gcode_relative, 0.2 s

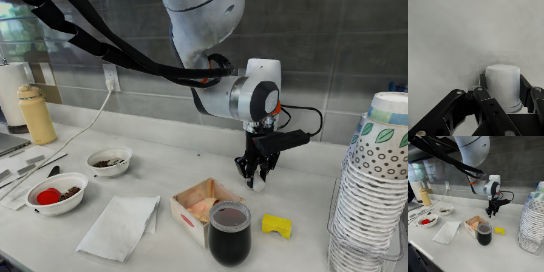R 635 -119 27, 0 0 -100, -84 54 0, 36. Camera 68 -319 441, 76 51 -41, 54 -84 -4

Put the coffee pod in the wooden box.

G91 G1 X-8.9 Y2.5 Z31.6 A0.0 B0.6 C-2.8 S0.0
